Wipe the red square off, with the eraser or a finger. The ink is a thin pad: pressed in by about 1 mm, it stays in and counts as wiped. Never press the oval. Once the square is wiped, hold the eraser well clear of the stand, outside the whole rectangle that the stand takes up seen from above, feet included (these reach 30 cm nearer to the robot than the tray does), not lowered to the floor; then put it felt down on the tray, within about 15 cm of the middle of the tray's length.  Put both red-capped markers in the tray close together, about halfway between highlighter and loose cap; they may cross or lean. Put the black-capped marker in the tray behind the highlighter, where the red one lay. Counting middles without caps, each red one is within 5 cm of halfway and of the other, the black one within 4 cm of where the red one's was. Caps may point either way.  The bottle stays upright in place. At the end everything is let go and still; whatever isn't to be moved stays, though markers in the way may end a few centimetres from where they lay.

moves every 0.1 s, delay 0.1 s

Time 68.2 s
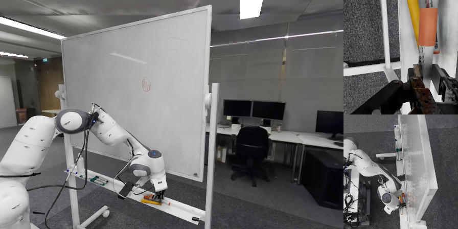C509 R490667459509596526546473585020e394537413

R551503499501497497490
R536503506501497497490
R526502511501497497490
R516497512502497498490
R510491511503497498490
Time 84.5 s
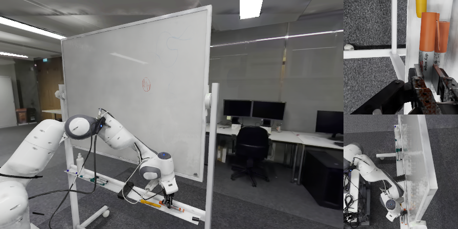C509 R501672453510598516542481589017e400544416

R506496499499501503490
R502491501
R500488502500501503490
R499487501500501503490
R498487500500501503490
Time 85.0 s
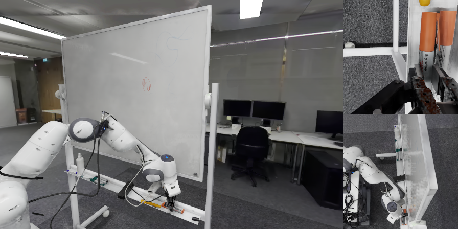C509 R504675453510598515542482589017e402547417

R498489499
R498490498
R497493498
R497495498
R497497499
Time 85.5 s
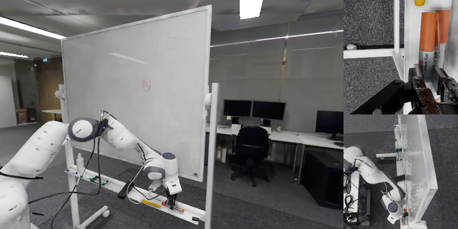C509 R504672453508599515543483589017e402547417

R497499499
R497501499
R497501499
R497501499
R498500499
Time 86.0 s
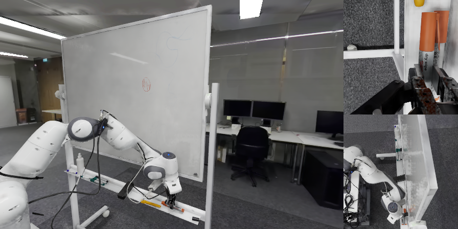C509 R504671453507599515543483589017e402546417

R498500500
hold
hold
hold
hold
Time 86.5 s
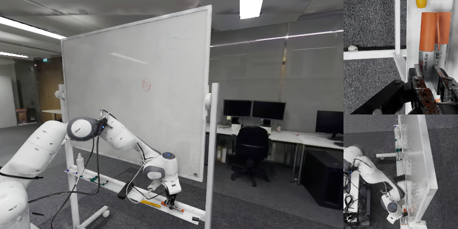C509 R503671452507599515543483589017e402546416

hold
hold
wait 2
R503502500
R504504500
R504507500
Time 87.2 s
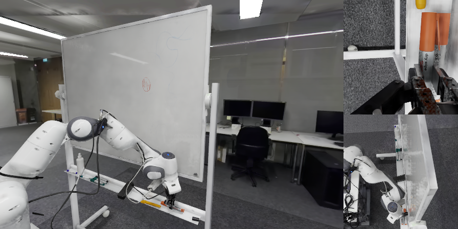C509 R503671453507599515543483589017e402546416

R505511500
R505514500
R505517500
R506517500
R506517500
R507514501
R507512501
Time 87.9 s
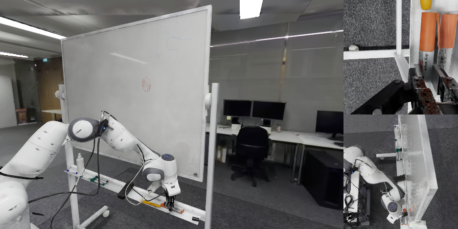C509 R503675452507599514543484589017e402547417

R507509502
R507508502
R507507502502500500514
R507507502502500500505
R507506502502500500505
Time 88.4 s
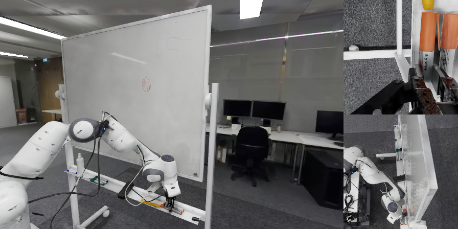C509 R503676452507599514543484589021e403548417

R507504503
R505496502
R503489501
R497475499
R492464497
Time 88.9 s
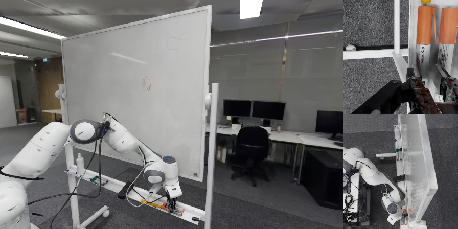C509 R505676452508598516543482588022e404548417

R475464502
R458467506500499503500
R431473515500500504500
R413478520500500505500
R402479523500501505500
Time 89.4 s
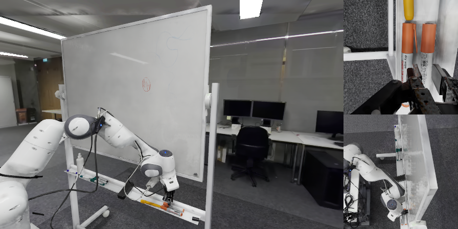C509 R498668458508598519542479589022e398542415

R397479523500501504500
R396479522500501504500
R396480521501501503500
R397482521501501503500
R398484521502501503500
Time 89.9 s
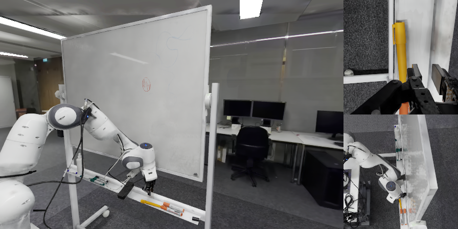C509 R466663473504598521541479589022e382531413

R399486521502501504500
R401489521502501504500
R403491521502501503500
R405492521502501503500
R406494522501501503500
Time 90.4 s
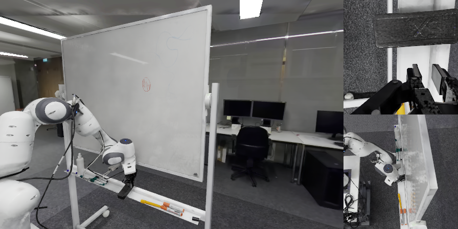C509 R432661488500597525541477588022e370524409

R407495522501501503500
R409496523502501503540
R410498523502501503540
R411500524502501503540
R412502525502502503536
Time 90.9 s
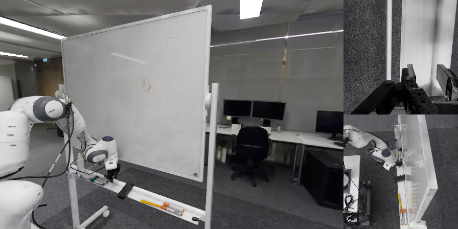C509 R398661502497596528540476588039e361523409

R414504526502502503526
R416508528501502503516
R420512530501502502506
R424514534501502502500
R435517533
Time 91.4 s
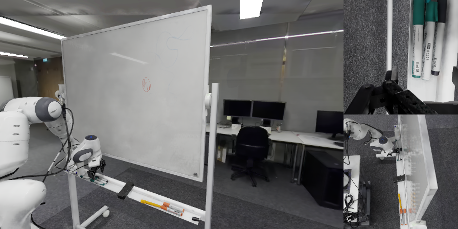C509 R365661515493595532541474588070e353525413

R445518531
R463517524
R476514518
R490510510
R498505504
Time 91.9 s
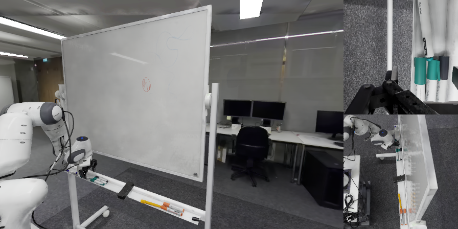C509 R346666525491594532541474587070e347530421

R502502501
R502500498
R501500497
R500501497
R499501496
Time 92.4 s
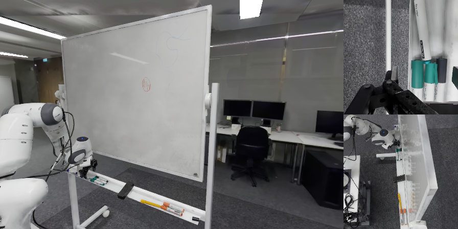C509 R346667526492594532542474587070e346532422

R499501496
R500501496
R501501496
R501500496
R500500496
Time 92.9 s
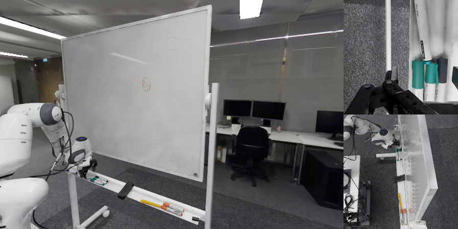C509 R346667526493594532542474587070e345532422

R499500497
R499499498
R499499499
R499498499
R499498499
R499498499
R499498499
R499498500
R499498500
R499498500
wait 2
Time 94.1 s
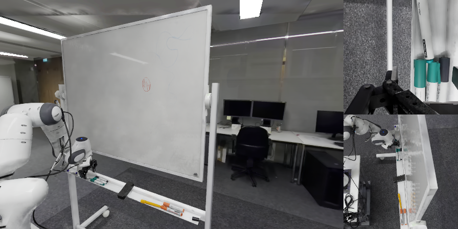C509 R346667525493595531542474587070e345532422

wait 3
R497505502
R493510506
R487520513
R481530520
R483537524
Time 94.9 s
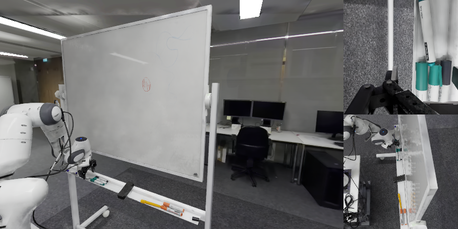C509 R343668525492595531542475587070e345532423

R487541527
R493538526
R498534525503502500500
R500525521503502500500
R501517518503502500500
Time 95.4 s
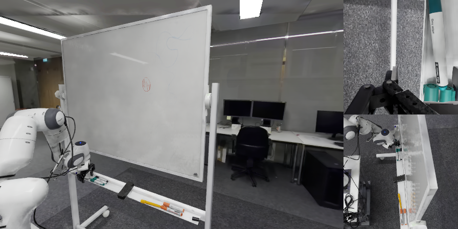C509 R339678529492595529541477588070e342539430

R504511515503502500500
R506507512503502500500
R514506507503502500500
R520507503503502500500
R528507498503501500500
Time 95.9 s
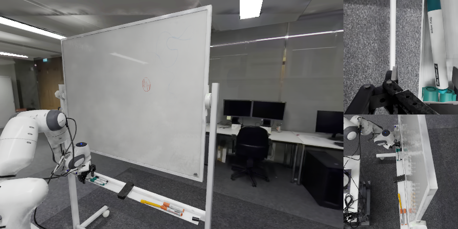C509 R340680530493595529542477588070e343541431

R533507492503501500500
R537505488503500500500
R538503486
R537500484
R535498484
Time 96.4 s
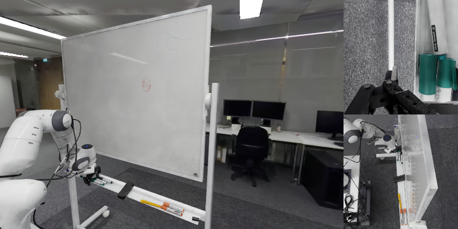C509 R352682527492595529542476587070e350540432

R531497484
R528498486
R521498489
R516499492
R508492495
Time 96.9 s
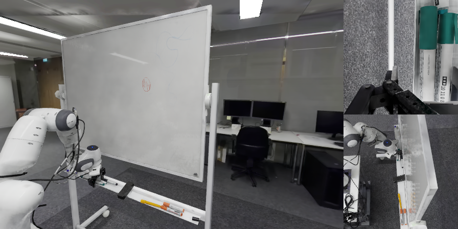C509 R363682522492595530542477588070e358538430

R504485497
R502471498
R503460497
R517461493503502495500
R531466489504504490500
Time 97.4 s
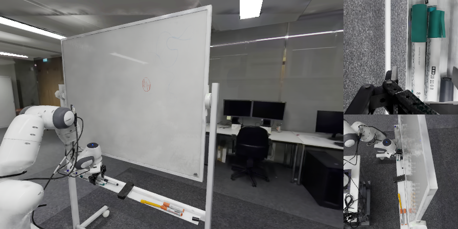C509 R365675522493594532542474587070e357534426

R545479486505505486460
R554489487507506484460
R554502492508505483460
R551512496508505484468
R541516500506504486479
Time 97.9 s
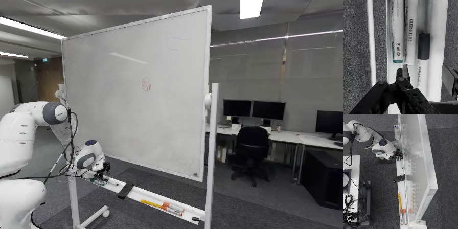C509 R381667518509592538541462583042e354530421

R532518504505503488489
R521514506504502492500
R513510508503501494500
R508505508503501496500
R507503509503500497500
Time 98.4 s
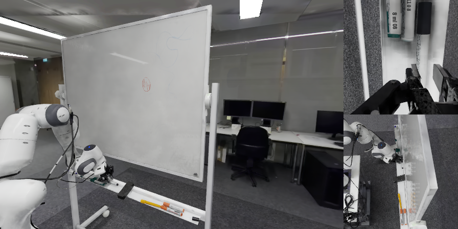C509 R389671516518590540540456581025e354533425

R507502509503500497500
R506503509503500497500
R505504507
R504504506
R502503505
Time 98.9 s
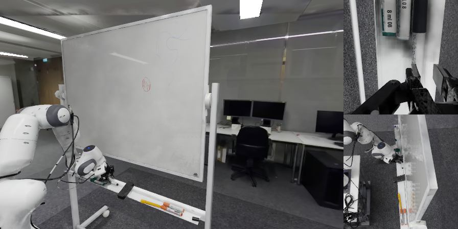C509 R390671518521588542538453579025e354534426

R501501503
hold
hold
hold
hold
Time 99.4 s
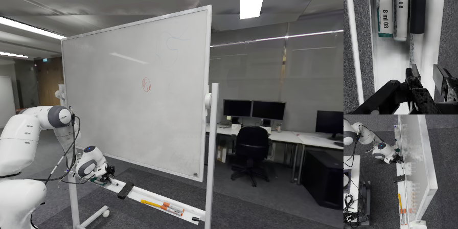C509 R391672519521588543538452579025e354535427

R499499499
R499499499
R499499499
R499499499
R500499499
R500499499
R500505499
R499511500501501499500
R499514500
R500517499
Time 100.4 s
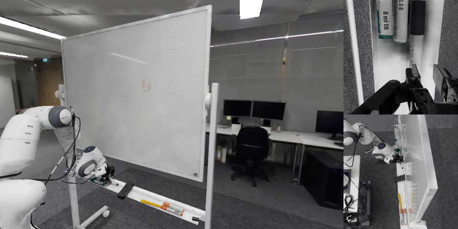C509 R391673519521588543538452579025e355536428

R500516498
R501514498
R501511499
R501509499
R501508500
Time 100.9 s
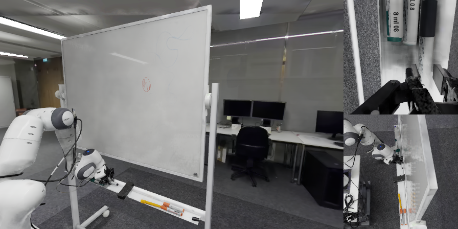C509 R390676518522587543538452579025e355538430

R500508499
R500509499
R500509499
R501508500
R501507499
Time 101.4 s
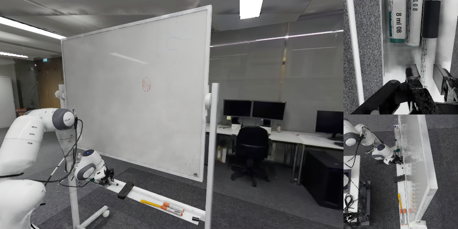C509 R390677518522587544538451578025e356538430

R501507499
R501507499
R501507499
R501507499
R501507499
R500506499
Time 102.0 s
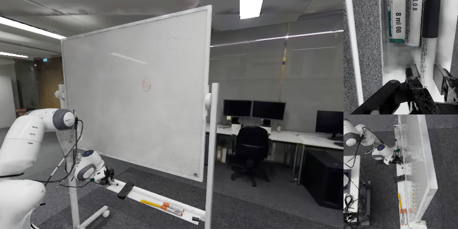C509 R390677518522587544538451578025e356539431

R500506498
R500506498
R500506498
R500506498
R500506498
R500506498
R500505498
R500506498
R500506498
R500506498499500501475
R500506498499500501475
R500506497498500501477
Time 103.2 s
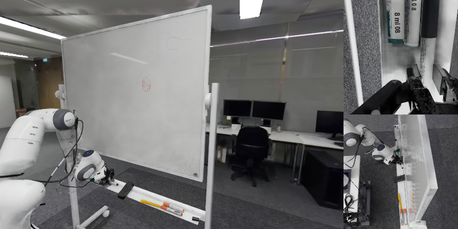C509 R390677519522587545539450578020e356539431

R499508496498500501483
R499501496497500501483
R499495496497500501483
R499483494496500502490
R499472492495500502490
R497456482495500503490
R492442474496499505490
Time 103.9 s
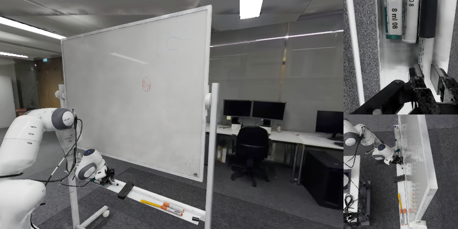C509 R392676518522588542539452579017e355537429

R497442466496499506490
R504448459496499508490
R527464453495498508490
R546477450495498508490
R564486449495498508490
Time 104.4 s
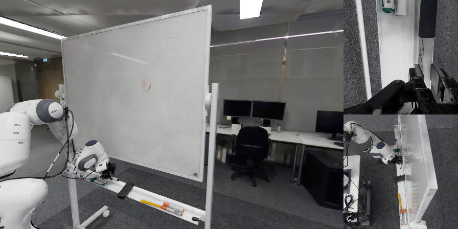C509 R397662509519591538542458580017e354527416

R572489450495498508490
R573489454495497507490
R571488459495496507490
R569489465496496506490
R571491469496496506490
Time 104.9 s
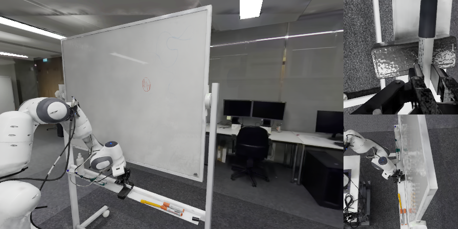C509 R428663489513595529545468583017e369525410

R575496472497496504490
R580502474498497502490
R579509479499497501490
R575513484499497500490
R560515493500497500490
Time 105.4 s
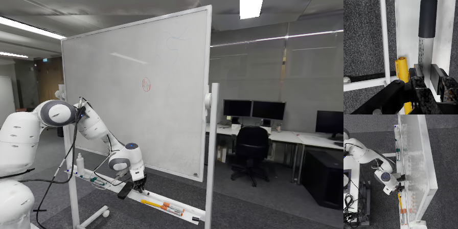C509 R458664475511596525545473585017e379528410

R547514500501497500490
R531512507501497499490
R521510511501497499490
R511503512502497500490
R506498512502497500490
